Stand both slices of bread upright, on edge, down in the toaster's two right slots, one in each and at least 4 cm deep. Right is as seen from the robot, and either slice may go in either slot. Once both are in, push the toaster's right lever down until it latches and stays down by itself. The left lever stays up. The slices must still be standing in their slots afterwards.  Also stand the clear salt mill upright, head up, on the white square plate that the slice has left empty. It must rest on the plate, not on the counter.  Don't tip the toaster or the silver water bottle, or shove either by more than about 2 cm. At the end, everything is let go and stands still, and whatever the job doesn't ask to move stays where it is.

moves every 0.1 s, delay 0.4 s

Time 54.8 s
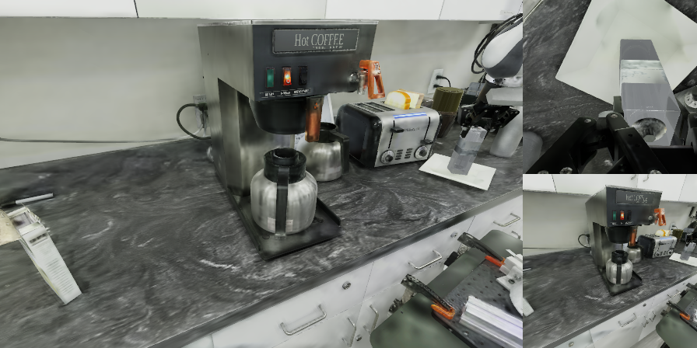C529 R663571436506597523403500526047e643454317

R503506503
R502505502
R502502501
hold
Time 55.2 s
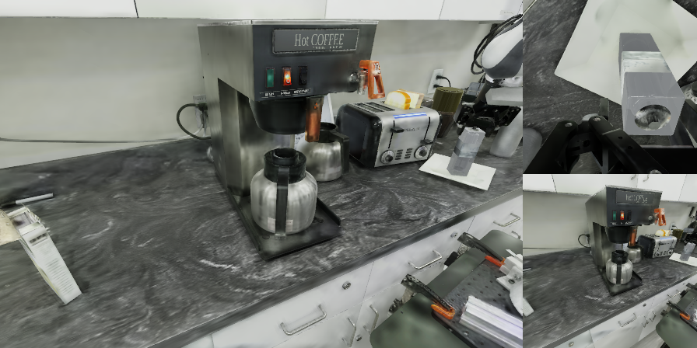C529 R663571437506597525403499526072e643454318

R501498501
R500497501
R500497501
R500498500
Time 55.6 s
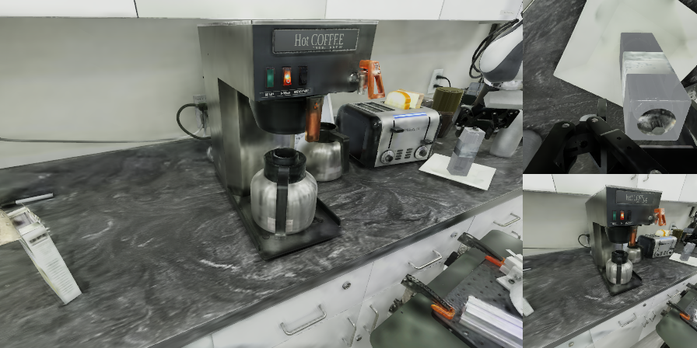C529 R664572437506597525404500527073e643454320

hold
hold
hold
hold
R499495499
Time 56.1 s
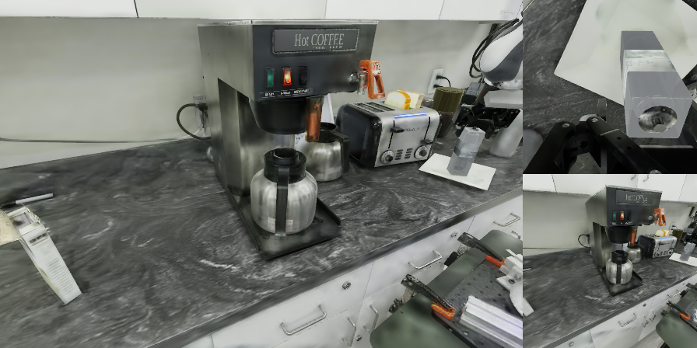C529 R664572438507596525404499527073e643454320

R499491498
R499480497
R498471494
R498463492
R497459490
R496465490
R496473491
R496485492
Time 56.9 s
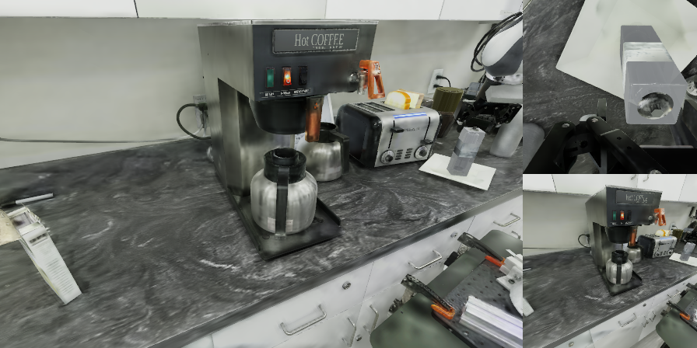C529 R664568439507596526404499527073e643454317

R496493494
R496498495
R496500496
R496500496
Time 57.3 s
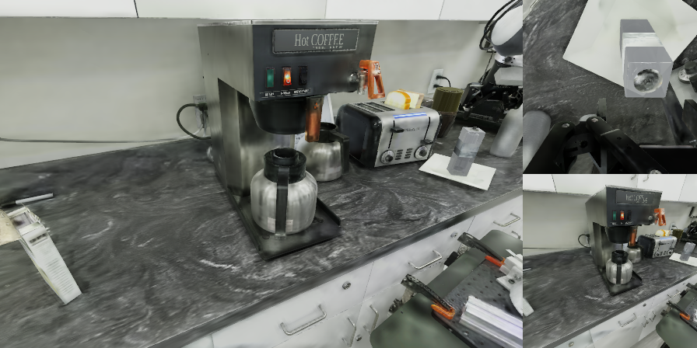C529 R665558437507596527404499528073e642455310

R496500496
R497499497
R498499498
R500498498
